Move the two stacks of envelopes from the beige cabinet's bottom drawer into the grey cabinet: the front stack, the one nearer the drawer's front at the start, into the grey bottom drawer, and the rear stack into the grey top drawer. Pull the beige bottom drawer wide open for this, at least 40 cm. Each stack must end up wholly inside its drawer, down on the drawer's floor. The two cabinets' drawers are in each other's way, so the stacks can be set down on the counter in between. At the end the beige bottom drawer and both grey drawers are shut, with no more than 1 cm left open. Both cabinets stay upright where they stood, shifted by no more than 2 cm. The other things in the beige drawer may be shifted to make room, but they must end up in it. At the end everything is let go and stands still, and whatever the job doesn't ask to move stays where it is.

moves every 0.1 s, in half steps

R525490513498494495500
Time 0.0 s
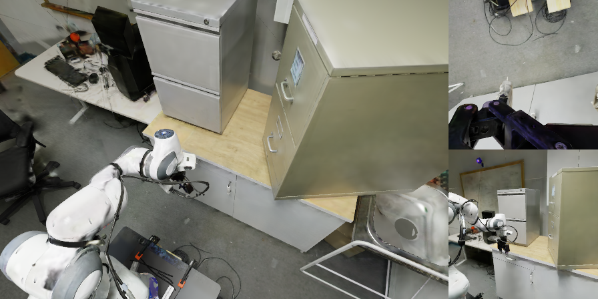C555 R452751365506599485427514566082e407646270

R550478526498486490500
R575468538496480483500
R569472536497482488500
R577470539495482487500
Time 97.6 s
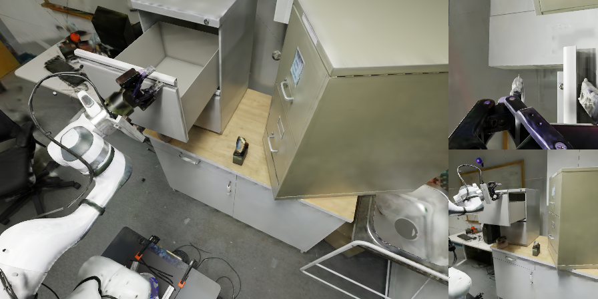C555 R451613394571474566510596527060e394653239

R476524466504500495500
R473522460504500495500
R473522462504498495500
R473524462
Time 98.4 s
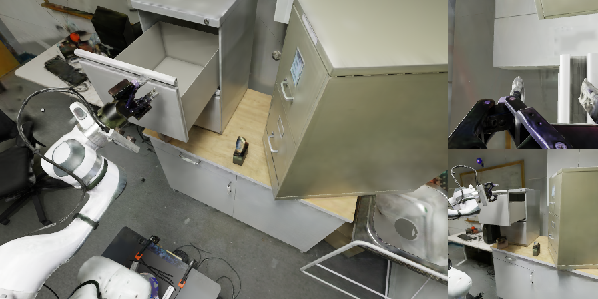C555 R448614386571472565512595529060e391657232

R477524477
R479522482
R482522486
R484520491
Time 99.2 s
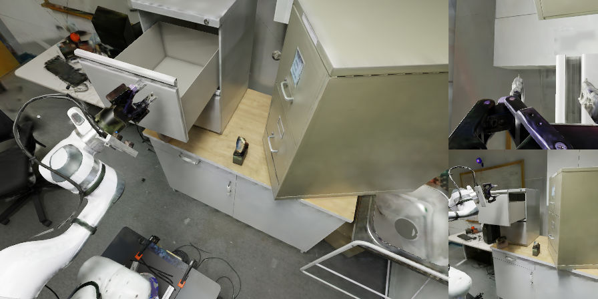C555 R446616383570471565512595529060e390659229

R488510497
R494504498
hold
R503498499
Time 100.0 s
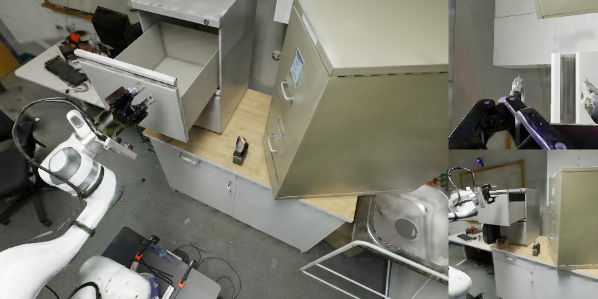C555 R445618383570471565512595529060e389660228

R499496502
R499496502
R499496502
R499496502
R496526500504496506522
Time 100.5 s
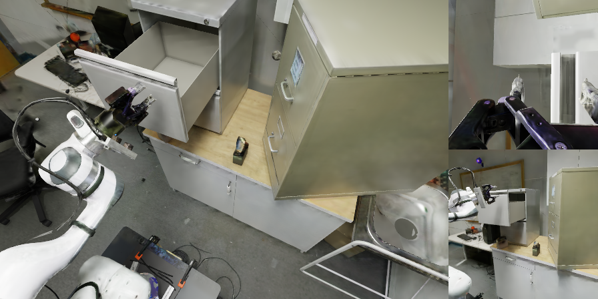C555 R445618383570471566511595530062e389660228

R494556499507492514522
R490584498508488521519
R492574494506490518509
R487580490507488518500
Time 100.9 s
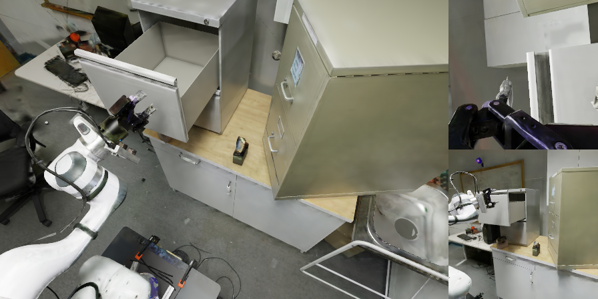C555 R445627384569475568502594533082e388661227

R482584490510488522500
R480598491511486524500
R482578490508488521500
R482580492508488521500
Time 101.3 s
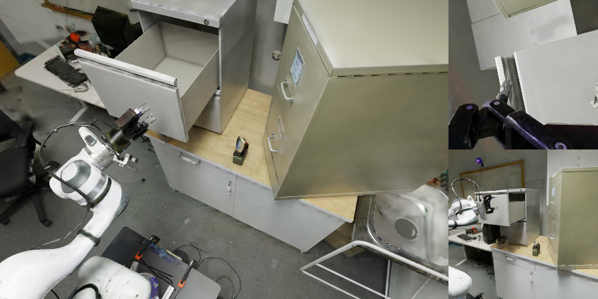C555 R443639384568479571489592538082e389662225

R481582494509488524500
R478594495510488528500
R483576495507490520500
R479576498508492523500
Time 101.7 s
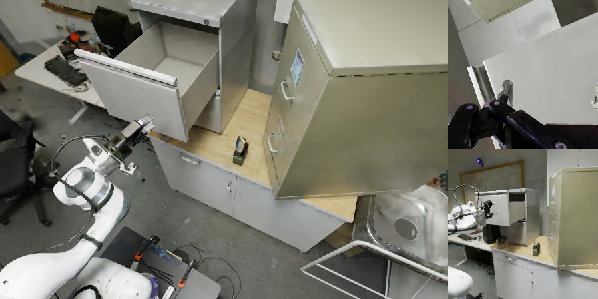C555 R441650384566484573476588540082e390663223

R478580500509492525500
R475592502509492530500
R478572500508494523500
R476572505507496525500
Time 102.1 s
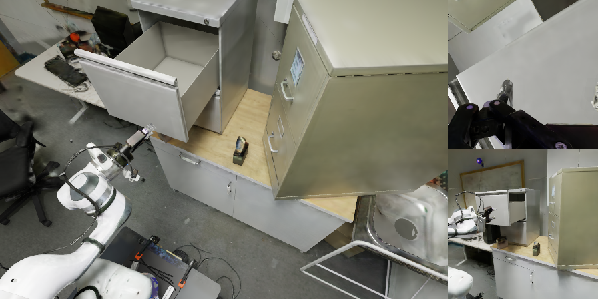C555 R438662385564490576463583542082e391663222

R473576508508498527500
R469586513508498532500
R464596519507500535500
R462598523506500537500
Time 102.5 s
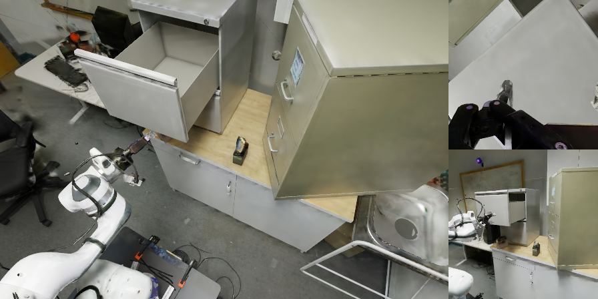C555 R434673387563496578450574544082e393662223

R461592525506502537500
R458590528503504538500
R455590533502506540500
R456582531502506536500
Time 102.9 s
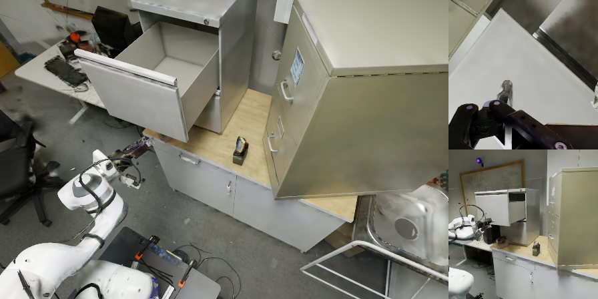C555 R428686391562506578436562546082e395659228

R453580539500506537500
R449576543499508539500
R451566542498508534500
R449566548498510534500
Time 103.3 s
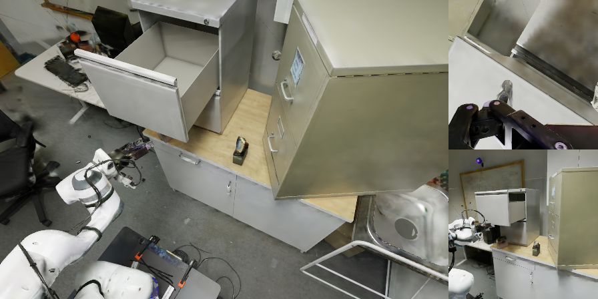C555 R422696396562516577427548548082e397654235

R448570552498510536500
R450568550496510535500
R448570556496510535500
R447572558496512535500
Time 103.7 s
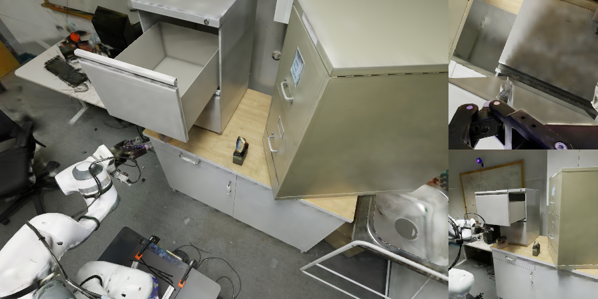C555 R416705403560527575421534551082e399650246

R446574560497512533500
R445574563495512533500
R445574568494514530500
R446574570494514530500
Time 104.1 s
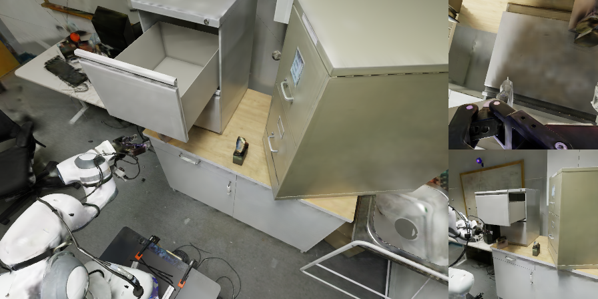C555 R410714412557537573418519554082e400647259

R457558555495512522500
R459558556493512521500
R460558559493512521500
R455560564493514521500
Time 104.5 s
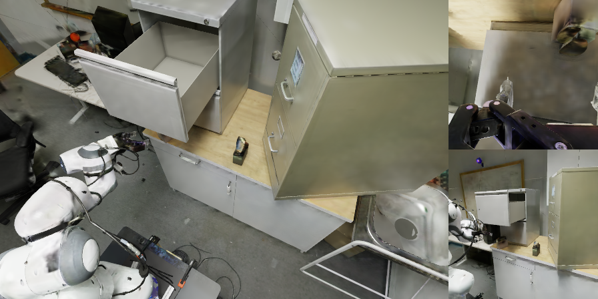C555 R405721421555544571419509557082e402646272

R462552553493512517500
R465550550492512514500
R470542544493510510500
R473536538494510508500
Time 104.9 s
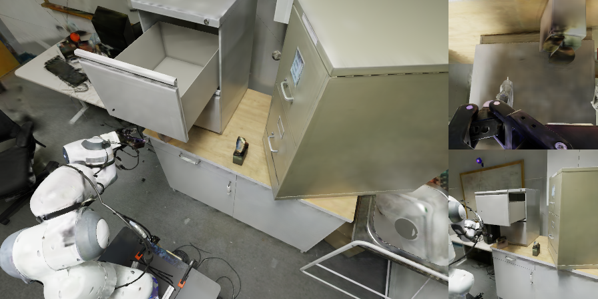C555 R402727429553549569420502560082e404647283

R473534532493510506500
R475530524492508503500
R477528518492508503500
R477524512492506503500
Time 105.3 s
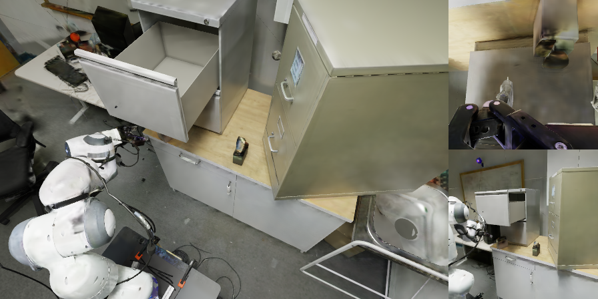C555 R400730434553551567422499562082e405648289

R479522508493506501500
R479522508493506501500
R480522507493506501500
R481520503492506499500
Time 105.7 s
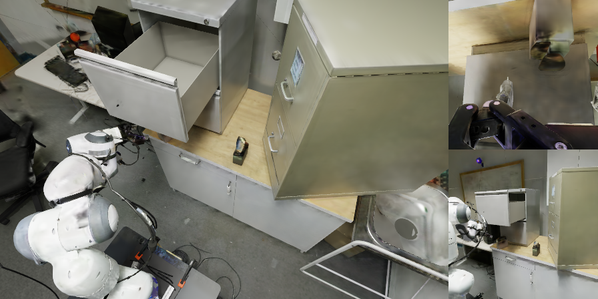C555 R399731436552553567422497563082e406649292

R484518497492506499500
R483516493493504497500
R484514491493504497500
R485512489493504497500
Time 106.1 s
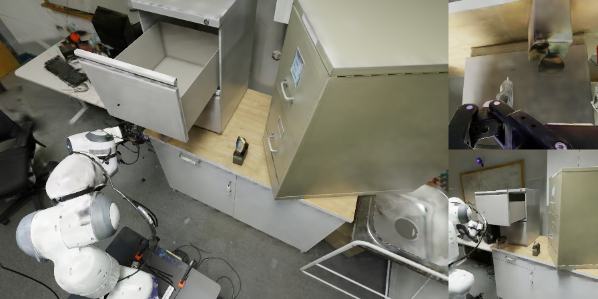C555 R399732437553553566423497564082e406649294

R485512489493504497500
R485510489493502495500
R490508493493500495500
R497504497495500496500
